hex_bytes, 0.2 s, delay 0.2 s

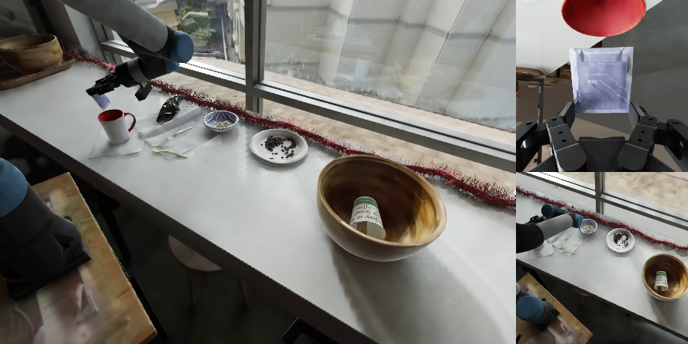R -546 373 832, -94 33 -5, 5 0 -100, 63. Camera 589, 1 67 74, 100 -2 0

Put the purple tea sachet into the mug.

A357FD88C800800800405
